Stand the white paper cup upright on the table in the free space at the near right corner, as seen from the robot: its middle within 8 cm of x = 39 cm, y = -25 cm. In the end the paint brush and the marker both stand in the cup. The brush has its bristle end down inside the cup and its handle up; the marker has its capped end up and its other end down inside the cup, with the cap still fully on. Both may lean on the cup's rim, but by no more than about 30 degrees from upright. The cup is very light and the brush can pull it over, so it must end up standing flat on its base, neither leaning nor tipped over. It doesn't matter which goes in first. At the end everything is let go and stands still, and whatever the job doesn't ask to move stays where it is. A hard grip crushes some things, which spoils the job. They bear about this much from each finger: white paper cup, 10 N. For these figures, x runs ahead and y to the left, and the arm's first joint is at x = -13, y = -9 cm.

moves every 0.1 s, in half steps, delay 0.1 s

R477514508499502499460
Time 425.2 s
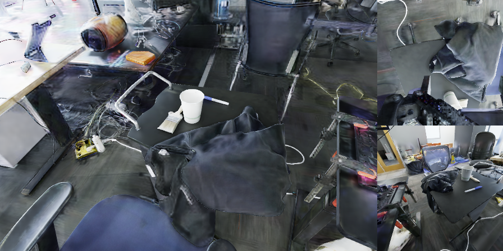C544 R602539376481598496460488409088e711470309

R454528516499504499460
R432542524497504497460
R417550527496506496467
R409554527494506494477
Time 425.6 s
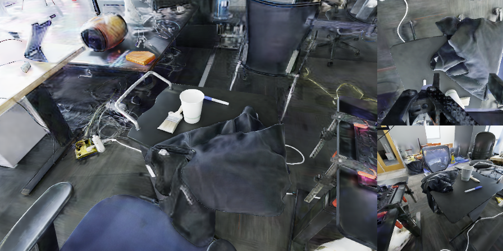C544 R597542378481598496459489409061e708467311

R426538521494506494487
R425534523494506494500
R419532525494506497500
R409536529494508497500
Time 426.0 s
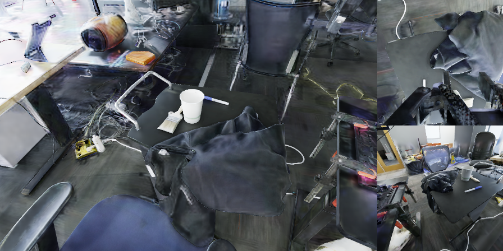C544 R588550382482598495457488410042e696458319

R426528524496506496500
R422532525496506496500
R417536527496506496500
R409540529494508497500
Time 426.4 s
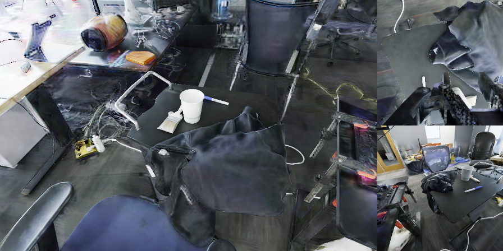C544 R578555385484598494456487411042e684453326

R425532525494508497500
R420536527496508496500
R417538530496508496500
R407542531494508497500
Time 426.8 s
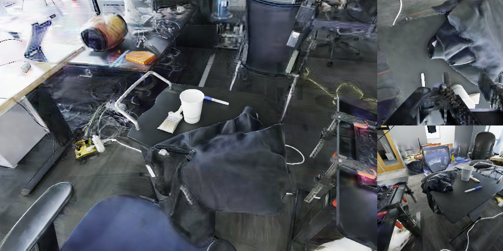C544 R569560388485599493453487413042e672450333

R423534524496506499500
R420538527497506497500
R416540531497506497500
R407544534496508499500
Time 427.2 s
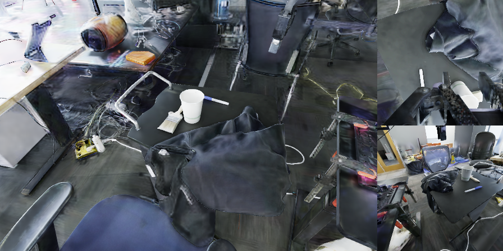C544 R560566391486599492451486414042e659449338

R423534527496506499500
R420538530496506499500
R416540531497506497500
R407544534496506499500
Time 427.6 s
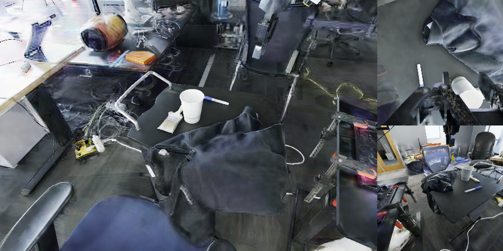C544 R550572395487599491449486415042e646451343

R423536527499506499500
R419540528499506499500
R413542528497506500500
R405546531496508499500
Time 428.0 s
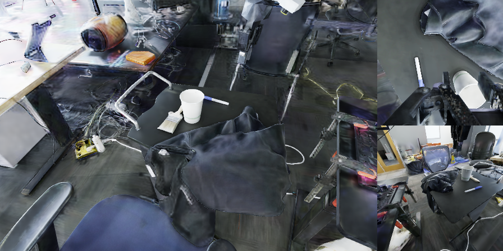C544 R541578399489599490447486417042e635455347

R422538525497506500500
R420542527497506497500
R419546525496508499500
R410550528496508499500
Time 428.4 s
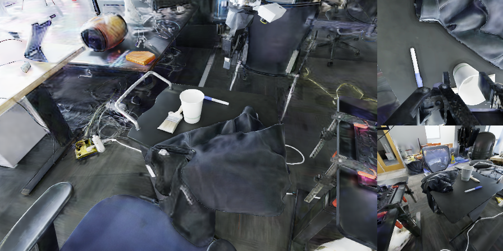C544 R532584402489599490445486418042e624460350

R427540523496506499500
R427546523494506497500
R432546521494506497500
R435546521494506497500
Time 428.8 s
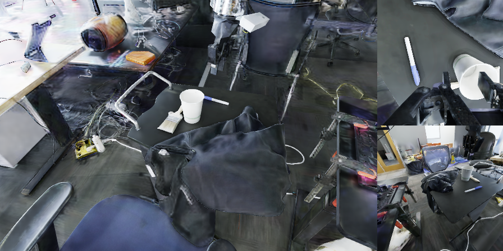C544 R522592406490599490443486419042e614468354

R440542519494506497500
R452534516493506498500
R457526513494506500500
R464520512494504500500
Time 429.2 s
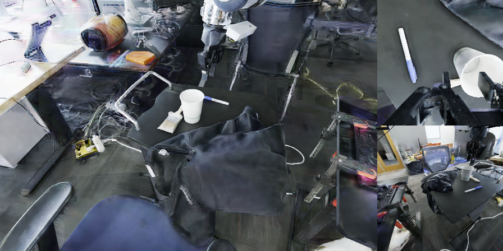C544 R516597408491599490442486419042e608473356

R469516508494504500500
R472514505494504500500
R474512505494504500500
R474512505494504500500
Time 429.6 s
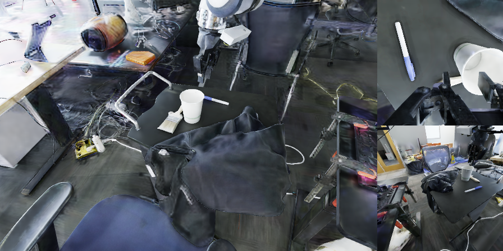C544 R513601409491599490442486420042e605477358

R474512505494504500500
R479510504494504500500
R483504503494504500500
R486500503494504500500
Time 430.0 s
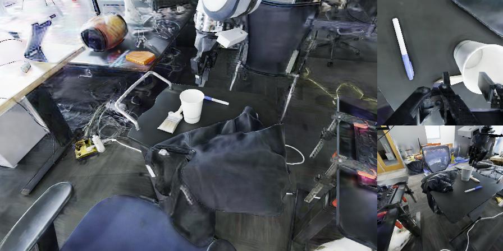C544 R511602410491599489442486420042e604479359

R489498500494504500500
R489496500494504500500
R490496498494504500500
R492498500
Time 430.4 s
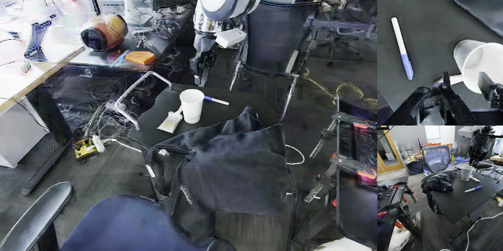C544 R510603410491599488441485420042e603480359

R494500500
hold
hold
hold
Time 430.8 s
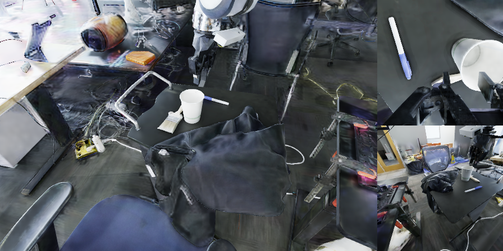C544 R509602410491599487440484421042e603481360

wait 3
R499516496
R497536494
R495552491
R493558493
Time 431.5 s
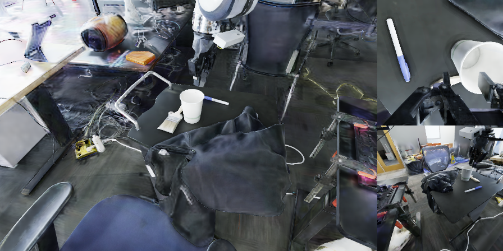C544 R510605409492599486440484421042e602482360

R489554497
R487544501
R487534504
R489524505
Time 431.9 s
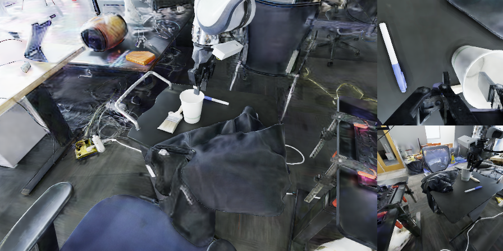C544 R510612407492599486440484422042e600485361

R490520504
R490520504
R490516504
R491516505
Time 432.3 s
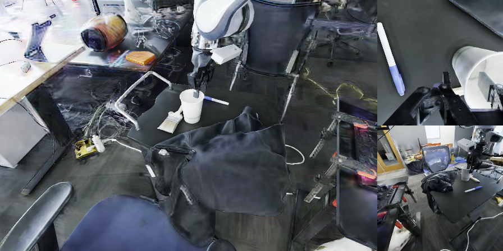C544 R509615407492599486440484422042e599487361

R491518505
R491514505
R491512505
R493506507
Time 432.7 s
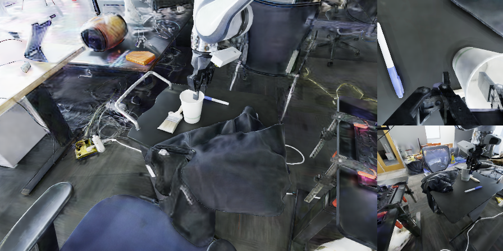C544 R509617406492599486440484422042e598488361

R493504507
R493502507
R494502506
R496504504
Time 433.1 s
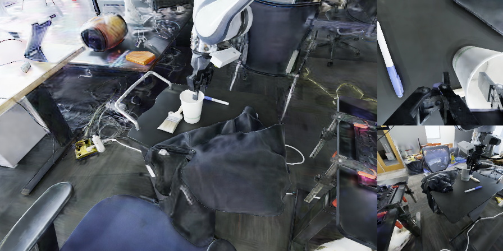C544 R508617407492599486440484422042e598488361

R499504501
hold
hold
hold
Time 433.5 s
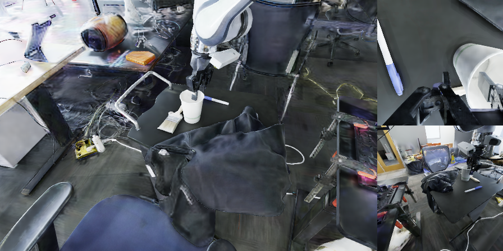C544 R508618407491599487440484422042e597489361

hold
hold
hold
hold
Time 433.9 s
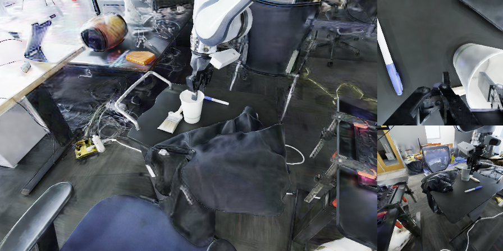C544 R507618407491599487440484421042e597489361

hold
hold
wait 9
R500496500500500500465
R500496500500500500465
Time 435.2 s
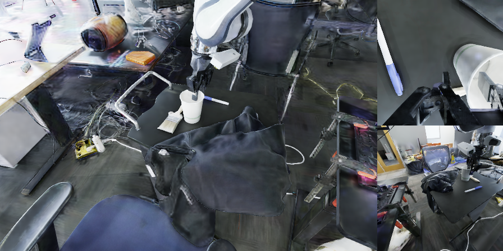C544 R508618407491599487441484421041e597489361

R500496500500500500468
R503498500500500500478
R503500500500500500488
hold
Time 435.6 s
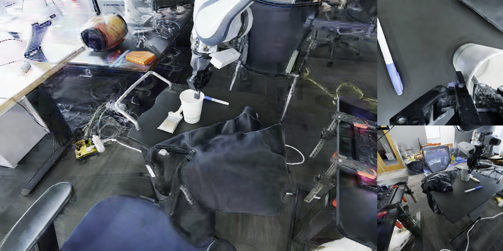C544 R508618407491599487441484421007e598488361

hold
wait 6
R500476500
R503454500
R507434502
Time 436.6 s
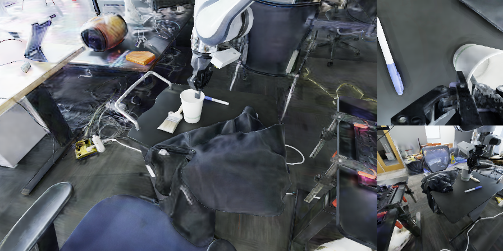C544 R508617407490599487441484421007e598488361

R511422500
R516440499
R518464499
R518488499500500494500
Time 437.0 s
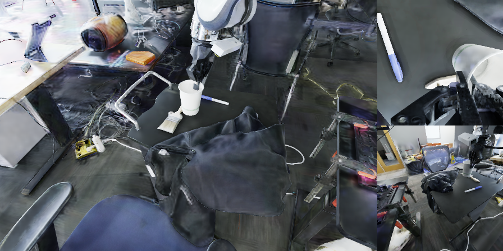C544 R507606407488598487441482421007e601483360

R517500500502500493500
R514504503502500493500
R511502503502500493500
R508500503502500493500
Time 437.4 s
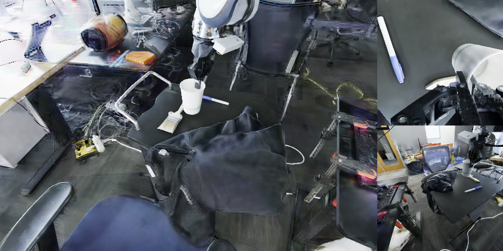C544 R508606407488598487441482421007e602482360

R504500501
R499498501
R496496501
R493496501
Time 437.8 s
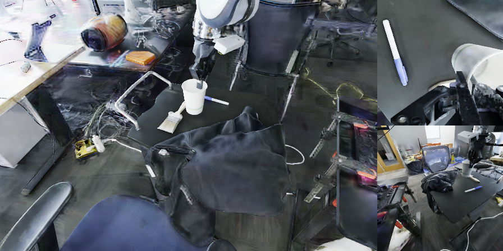C544 R510607407491599487441484421007e602482360

R493498501
R496500501
R497502503
R500504503
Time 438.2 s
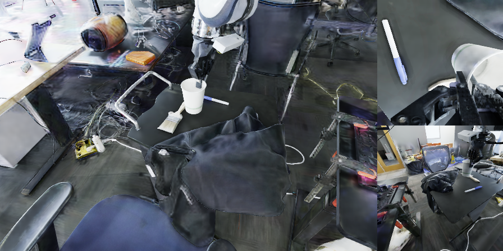C544 R509606407491599487440485421007e602482359

R499504501
R499504501
R499504501
R499504501
R499504501
R499504501
R499504501
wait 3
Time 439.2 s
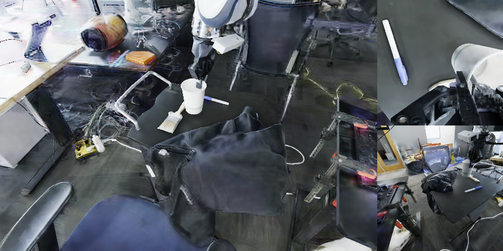C544 R509606407491599487440485421007e601482359

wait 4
R524494508499510501500
R549486514499520501500
R575480520500530503500
R594472517499536504500
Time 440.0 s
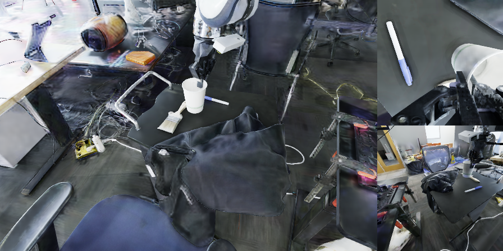C544 R511607410492599488437485424007e602481360

R600466512497538506500
R606468506497540506500
R609470504497542506500
R606476501497540506500
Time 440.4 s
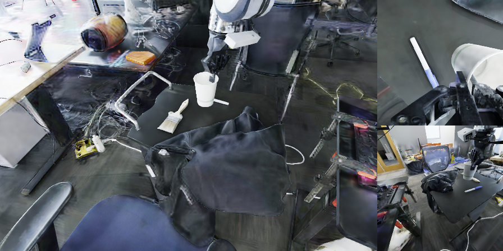C544 R525604416489599490423485438007e608474359

R606480501498540507500
R607484502500542506500
R605486502500540506500
R606488501499540504500
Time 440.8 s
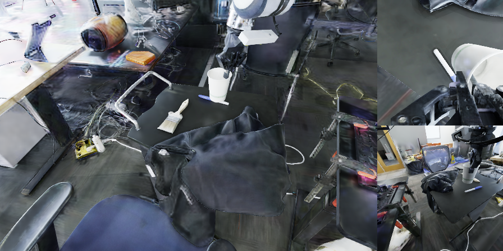C544 R537604419487599492414485452007e614469358

R606488503497542506500
R602488502498540507500
R603488503498540507500
R603490503500542506500
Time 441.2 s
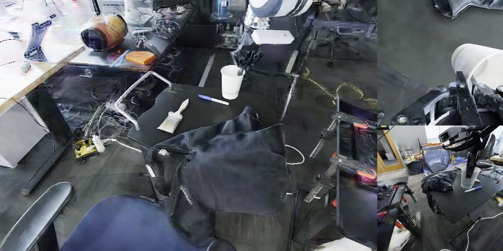C544 R551604423486599495406485469007e619465358

R600490503500540506500
R588508499500536506500
R574520496500530506500
R560528493500524506500
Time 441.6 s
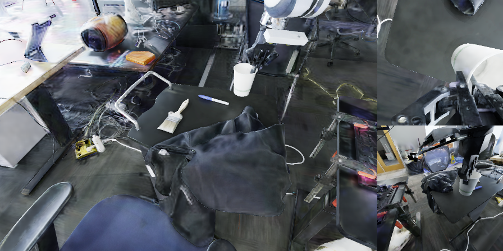C544 R563605426484599497402484487007e623463358

R540532489501516504500
R523534489501508504500
R513534490
R509528492
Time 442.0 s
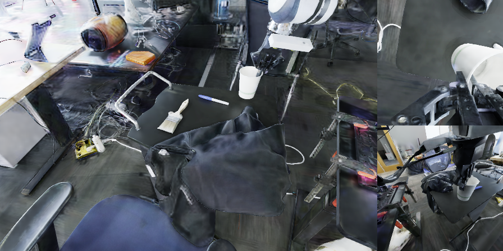C544 R568610426483599498402483496007e623463359

R509526495
R507522496
R506518497
R506520500
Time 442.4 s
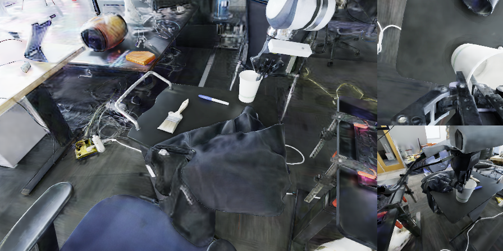C544 R569613425483599498402483496007e622465361

R504520501
R504520501
R504514501
R504510501
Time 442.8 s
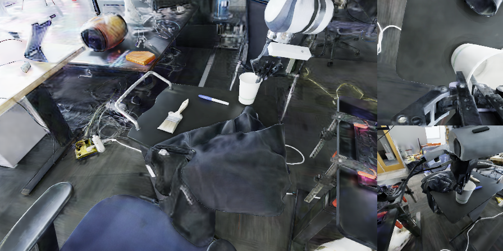C544 R569616425483599498402483496007e621466362

R503504500
R501502501
hold
hold
